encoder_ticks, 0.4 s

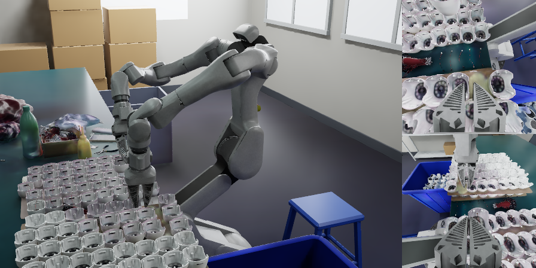R joints -24 -31 -60 -99 20 -59 58, 269 85 155, 4 57 -82, 100 -8 0, 3. L joints -26 51 142 -78 -38 -1 -58, 274 302 83, -3 -23 -97, -99 14 0, 23. Base. Camera 549 1662 847, -32 -88 -34, -94 35 0
1769,1694,1361,918,2272,1380,2713,3,1754,2632,3661,1157,1620,2034,1386,23,0,0,2048

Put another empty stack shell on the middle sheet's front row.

1769,1694,1361,918,2272,1380,2713,0,1754,2632,3661,1157,1617,2034,1388,22,0,0,2048
